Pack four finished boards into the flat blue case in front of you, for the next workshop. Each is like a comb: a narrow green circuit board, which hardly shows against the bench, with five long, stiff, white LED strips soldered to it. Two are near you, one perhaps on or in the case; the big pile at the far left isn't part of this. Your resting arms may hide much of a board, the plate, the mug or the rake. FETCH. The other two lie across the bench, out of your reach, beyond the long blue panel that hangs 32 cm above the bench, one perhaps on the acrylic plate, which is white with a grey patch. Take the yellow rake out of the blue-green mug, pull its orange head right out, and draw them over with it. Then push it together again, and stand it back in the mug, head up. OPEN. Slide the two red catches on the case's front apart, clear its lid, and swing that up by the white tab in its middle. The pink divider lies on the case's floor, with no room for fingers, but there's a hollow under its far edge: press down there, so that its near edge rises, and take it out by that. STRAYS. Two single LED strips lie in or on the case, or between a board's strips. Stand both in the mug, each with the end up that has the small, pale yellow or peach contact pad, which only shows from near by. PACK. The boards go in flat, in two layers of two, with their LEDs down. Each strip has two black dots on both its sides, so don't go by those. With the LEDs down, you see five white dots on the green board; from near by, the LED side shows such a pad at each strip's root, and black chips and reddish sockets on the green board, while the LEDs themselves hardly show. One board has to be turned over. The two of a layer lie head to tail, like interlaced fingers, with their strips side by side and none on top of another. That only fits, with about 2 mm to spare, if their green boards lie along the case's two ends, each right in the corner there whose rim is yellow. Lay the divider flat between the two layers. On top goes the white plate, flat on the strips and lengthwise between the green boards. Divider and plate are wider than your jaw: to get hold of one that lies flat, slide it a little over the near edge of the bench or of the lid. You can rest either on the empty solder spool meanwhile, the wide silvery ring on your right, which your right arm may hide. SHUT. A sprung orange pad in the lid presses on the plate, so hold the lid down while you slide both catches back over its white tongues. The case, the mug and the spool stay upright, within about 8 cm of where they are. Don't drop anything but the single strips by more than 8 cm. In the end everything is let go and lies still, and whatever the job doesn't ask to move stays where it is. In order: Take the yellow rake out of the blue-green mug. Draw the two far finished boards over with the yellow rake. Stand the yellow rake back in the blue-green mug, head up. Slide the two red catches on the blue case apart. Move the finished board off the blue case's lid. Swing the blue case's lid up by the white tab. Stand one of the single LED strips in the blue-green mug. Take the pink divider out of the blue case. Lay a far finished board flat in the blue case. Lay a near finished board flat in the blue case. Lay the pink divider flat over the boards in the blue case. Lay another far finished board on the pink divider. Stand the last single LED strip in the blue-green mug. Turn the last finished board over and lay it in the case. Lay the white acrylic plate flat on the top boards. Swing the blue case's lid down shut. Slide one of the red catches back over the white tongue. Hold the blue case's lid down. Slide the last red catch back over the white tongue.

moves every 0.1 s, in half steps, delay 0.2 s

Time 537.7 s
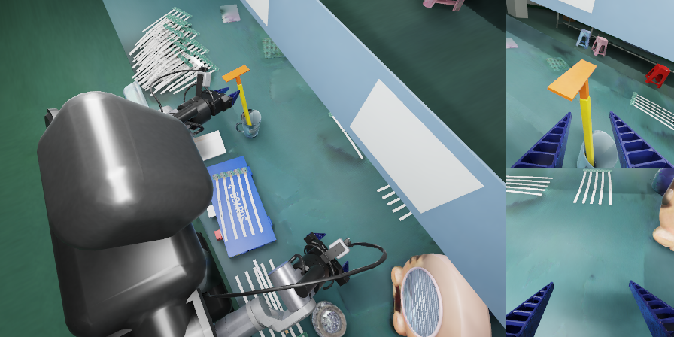C565 R568718279565560547558500419104e467679215 L481677414559522578580470448052e387673322

L491494509500496496500e475488532
L493498505500496500500
L495498506
L499496502e491494513
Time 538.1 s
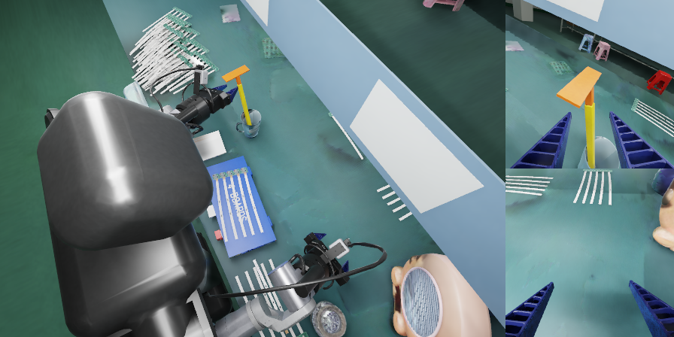C565 R568718279565560547558500419104e467679215 L479676416557520580581468451052e385672325

Le489494512
hold
hold
hold
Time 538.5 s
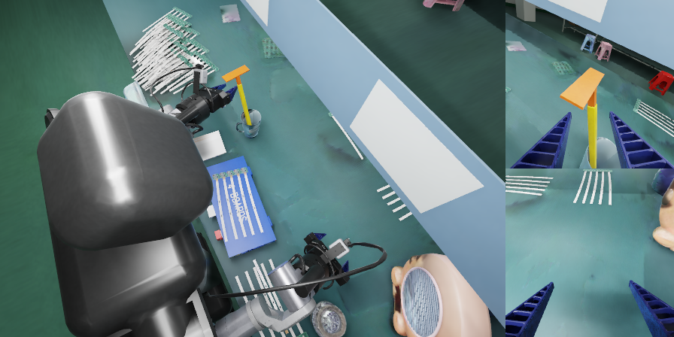C565 R568718279565560547558500419104e467679215 L479675417556520580581468451052e385672327

L513502514501500498500
L522504527
L521504529501502498500e507500544
L514504521e498494539
L512506517
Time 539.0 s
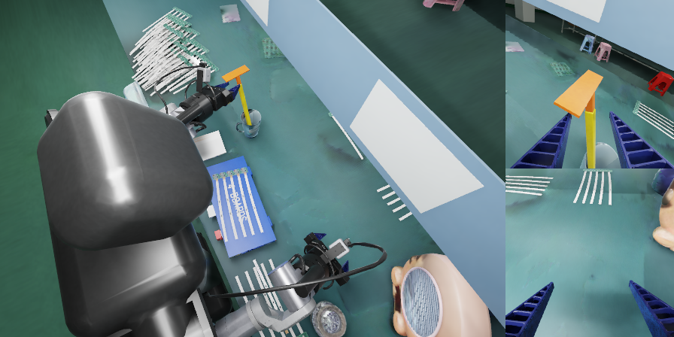C565 R568718279565560547558500419104e467679215 L482676420557519580581467451052e387673330

L512506515
L509504513
L507504513
L505504512e499496520
